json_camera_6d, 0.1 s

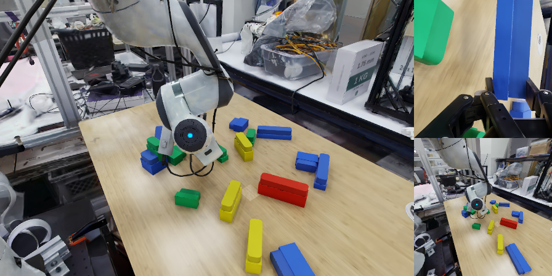R -23 -16 848, 3 -3 100, 19 -98 -4, 39. Camera 524, -5 -83 -56
{"arm": {"position": [-0.023, -0.016, 0.848], "rotation": [-0.981, -0.190, 0.024, 0.189, -0.981, -0.038], "gripper": 0.039}}

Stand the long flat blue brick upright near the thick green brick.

{"arm": {"position": [-0.019, -0.009, 0.852], "rotation": [-0.982, -0.187, 0.029, 0.185, -0.982, -0.045], "gripper": 0.000}}
